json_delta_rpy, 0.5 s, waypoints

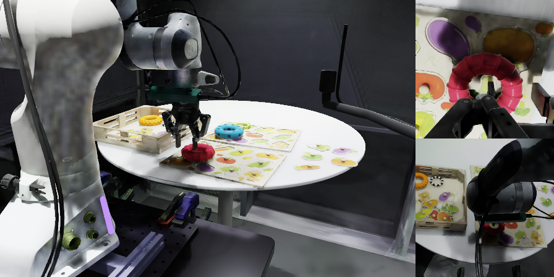R 442 6 39, -2 0 -100, -4 100 0, 48. Camera -346 -408 371, 86 38 -33, 40 -92 0

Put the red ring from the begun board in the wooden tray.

{"arm": {"position": {"x": 4.6, "y": -1.1, "z": -17.9}, "rotation": {"roll": -0.1, "pitch": -1.0, "yaw": -0.2}}}
